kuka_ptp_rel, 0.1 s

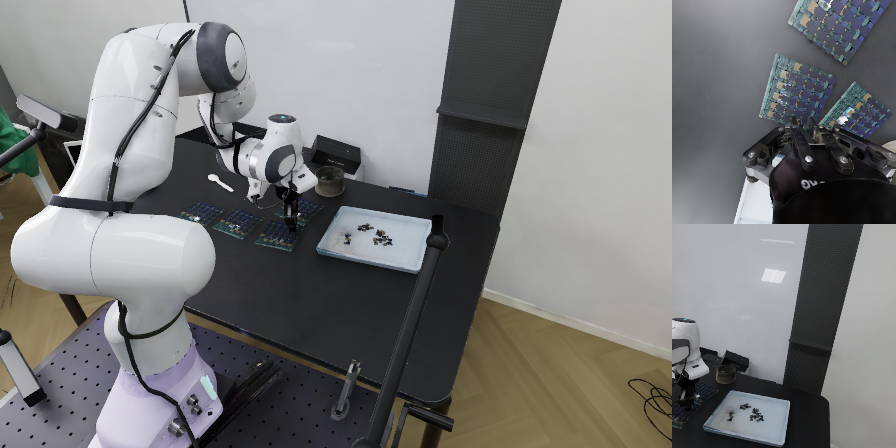R joints 17 47 -8 -109 17 157 63, 602 82 32, 2 0 -100, 92 39 2, 23. Camera -285 -437 862, 71 31 -63, 39 -92 -1

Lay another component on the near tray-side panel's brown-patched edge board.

PTP_REL {A1 1.04, A2 -0.50, A3 -0.15, A4 -0.77, A5 0.59, A6 0.19, A7 2.31}
GRIP(0.0)
